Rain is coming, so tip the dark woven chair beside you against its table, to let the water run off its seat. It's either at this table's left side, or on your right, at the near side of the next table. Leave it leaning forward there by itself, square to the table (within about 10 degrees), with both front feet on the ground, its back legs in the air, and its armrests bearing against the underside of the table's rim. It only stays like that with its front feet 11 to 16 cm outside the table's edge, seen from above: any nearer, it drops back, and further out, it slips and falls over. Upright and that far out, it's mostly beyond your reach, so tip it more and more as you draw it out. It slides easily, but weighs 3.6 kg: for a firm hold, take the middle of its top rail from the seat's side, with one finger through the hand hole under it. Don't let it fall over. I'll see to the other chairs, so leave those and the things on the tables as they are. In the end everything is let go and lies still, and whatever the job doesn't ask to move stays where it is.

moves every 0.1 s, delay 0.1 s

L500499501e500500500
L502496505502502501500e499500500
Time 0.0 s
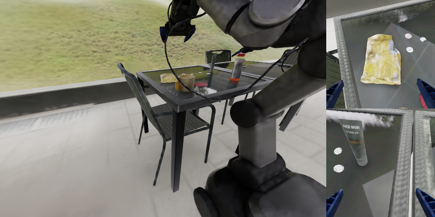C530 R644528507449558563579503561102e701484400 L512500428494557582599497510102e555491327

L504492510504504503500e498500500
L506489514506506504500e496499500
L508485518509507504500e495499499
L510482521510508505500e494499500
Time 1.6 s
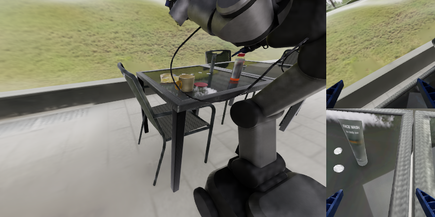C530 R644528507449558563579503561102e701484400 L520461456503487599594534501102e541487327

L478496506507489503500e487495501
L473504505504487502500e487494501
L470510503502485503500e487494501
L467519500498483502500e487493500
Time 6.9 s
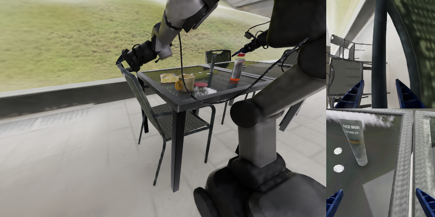C530 R644528507449558563579503561102e701484400 L432531422413542528548585522044e514475347

L495503503
L494503503
L494503503
L496502503
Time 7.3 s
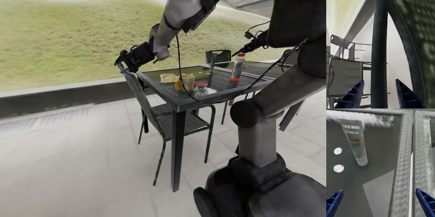C530 R644528507449558563579503561102e701484400 L430532423413542528548585522044e514475350

L499501502500500500460
L500501502500500500460
L501501501500500500472
L501501500500501500480
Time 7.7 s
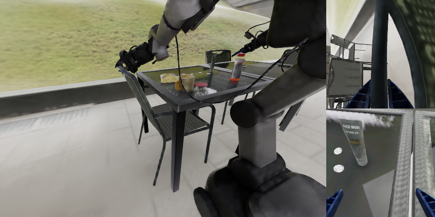C530 R644528507449558563579503561102e701484400 L429532424413541528548585522020e514475351

L501501500500501499480
L501501500500500499480
L504496502500500500490
L507491503
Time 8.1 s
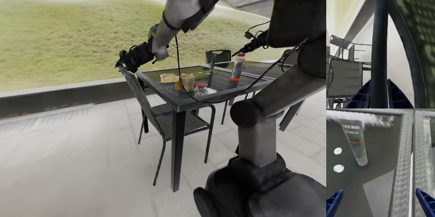C530 R644528507449558563579503561102e701484400 L429532423414542528548585522021e514475350

L508486506500501501490
L507482509
L502483508501501503490
L497487506501501503490
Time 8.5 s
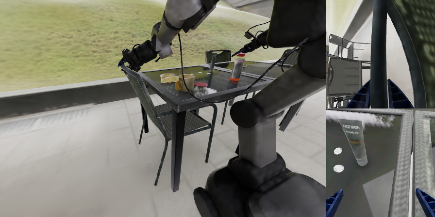C530 R644528507449558563579503561102e701484400 L433531424414543527549585521021e514475349

L495488504
L495488504
L495488504
L495488504
L495489504
L495491502
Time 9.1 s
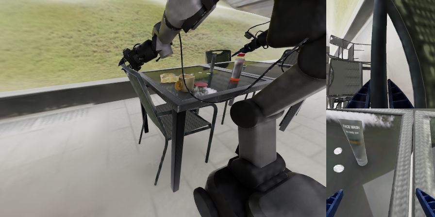C530 R644528507449558563579503561102e701484400 L434530425414542528549585521021e514475349

L495492501
L496494501
L498496500
L500500500
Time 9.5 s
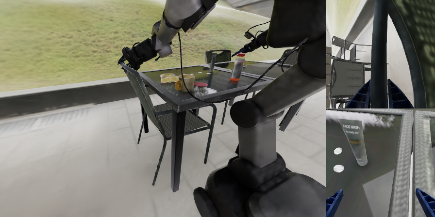C530 R644528507449558563579503561102e701484400 L433529425413541528547586521021e514474349

L500500500
L497505498
L495509497
L497507498
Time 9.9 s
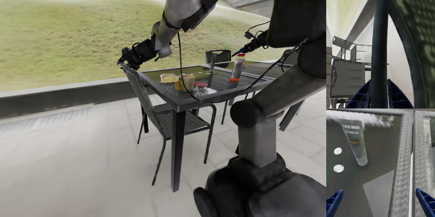C530 R644528507449558563579503561102e701484400 L432529425413540528547586521021e514474349

L501505500
L503504501
L503503501
L500502500
L496501499499500498490
L492498497
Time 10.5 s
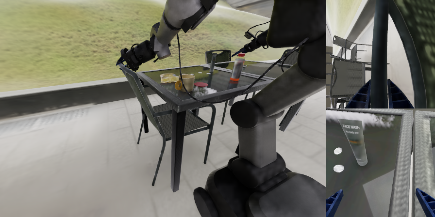C530 R644528507449558563579503561102e701484400 L430530424413541528547586521021e514474350

L489493495500500500490
L491493495
L489493493
L489493493500499501490
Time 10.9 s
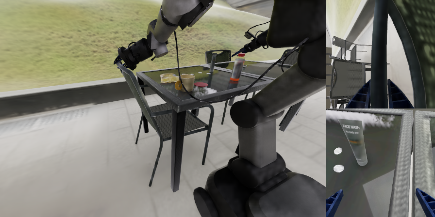C530 R644528507449558563579503561102e701484400 L427528423413541528547586520021e512473349

L491495493
L490494492
L489492493
L490493494
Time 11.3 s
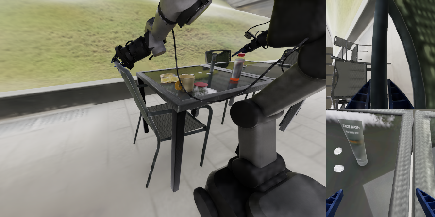C530 R644528507449558563579503561102e701484400 L425526422413541528547586520021e511471348

L490493493499499501490
L489493493
L491495494
L489493493
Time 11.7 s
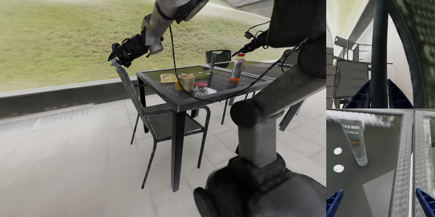C530 R644528507449558563579503561102e701484400 L421523421413540528546587519021e510469348

L488492493500499501490
L490493493
L489492493
L488491493
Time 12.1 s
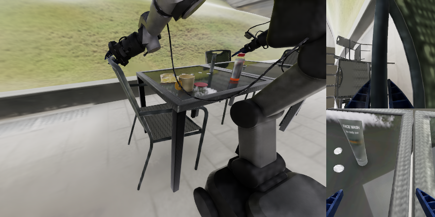C530 R644528507449558563579503561102e701484400 L418521419412539528545587519021e508468347

L490493493
L489492492499499501490
L488492492
L490494493
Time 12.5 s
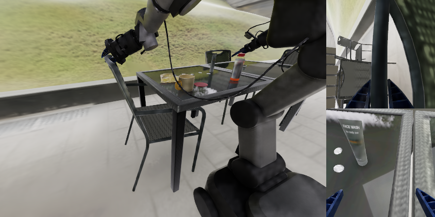C530 R644528507449558563579503561102e701484400 L415519418412539528545587519021e507466347

L489492493500499502490
L488491493
L490492494
L488490492
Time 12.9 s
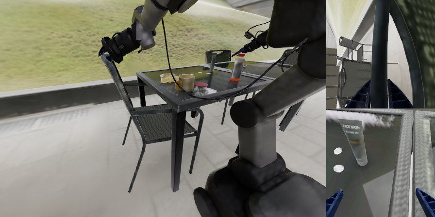C530 R644528507449558563579503561102e701484400 L412516417412538528544588518021e506464346

L487491492500499501490
L490493493
L489491493
L488489493500499501490
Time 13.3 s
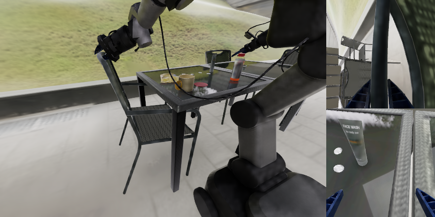C530 R644528507449558563579503561102e701484400 L409514415411537528543588518021e505463346

L489491493
L488490493
L487489494500499501490
L490490494
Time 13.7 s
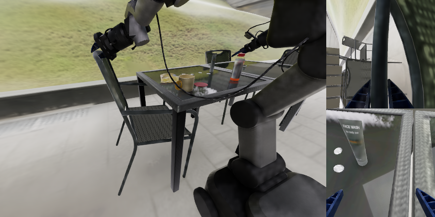C530 R644528507449558563579503561102e701484400 L406512413411537527542589517021e505461346

L489489494
L487489493500499501490
L489491494
L489489494
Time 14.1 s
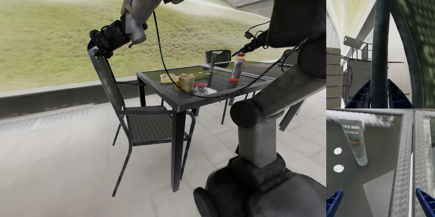C530 R644528507449558563579503561102e701484400 L402509412411536527541590517021e504460346

L487489494500499502490
L489491494
L493493495
L497496498
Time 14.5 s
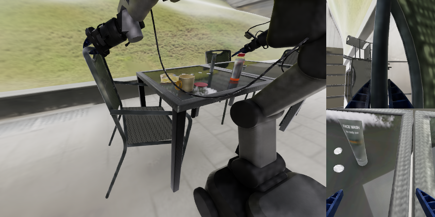C530 R644528507449558563579503561102e701484400 L399507410410535526540590516021e503459346

L498497498
L498497498
L498497498
L498497498
L498498498
hold
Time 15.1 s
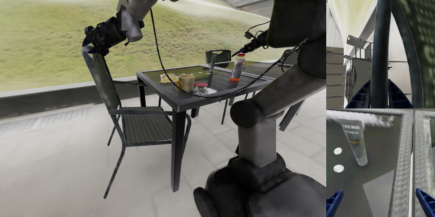C530 R644528507449558563579503561102e701484400 L399506410410534526539590517021e503458346

hold
hold
L498498498
L495495498502500501490
L492490496
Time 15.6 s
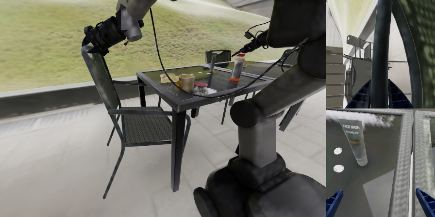C530 R644528507449558563579503561102e701484400 L398505410410534526539590518020e503458346

L491487495501500503490
L493489497
L493490497
L492490497500500501490
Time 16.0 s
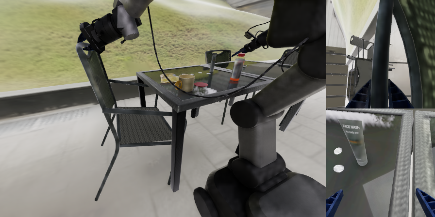C530 R644528507449558563579503561102e701484400 L395502408409532527537591519021e502457346

L493491498
L492488499500500502490
L491487499
L493489499
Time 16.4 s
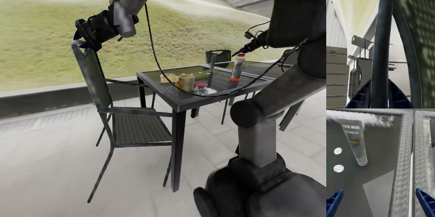C530 R644528507449558563579503561102e701484400 L393499407409531527536591518021e502455346

L493488498500500502490
L492488499
L492488499
L493487499500500502490
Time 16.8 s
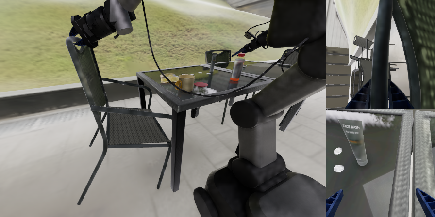C530 R644528507449558563579503561102e701484400 L390496405408530527535592518021e501454346

L495491499
L498496501
L500498502
L501499503
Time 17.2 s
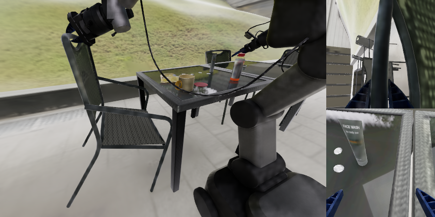C530 R644528507449558563579503561102e701484400 L388493404408528526533593518021e501453346

L501499503
L501499503
L500499502
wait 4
L505502502
L510503505499499501490
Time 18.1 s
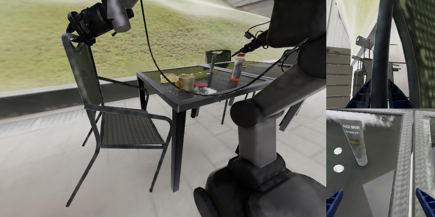C530 R644528507449558563579503561102e701484400 L388493405408528527533593518021e501453346

L513504506
L515506505
L515508505499501500490
L515509505
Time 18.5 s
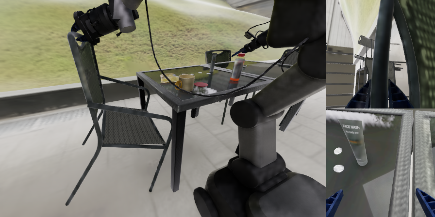C530 R644528507449558563579503561102e701484400 L393492407407526525531593518021e501453345

L517509505
L518510506
L518510506499500499490
L518510505
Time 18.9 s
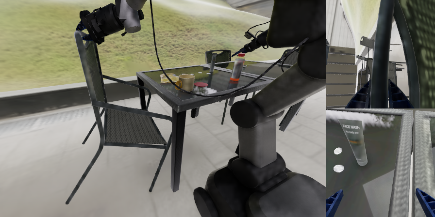C530 R644528507449558563579503561102e701484400 L398491410406524525529594517021e501454343

L518511506
L515512505498501498490
L516512505
L518512505
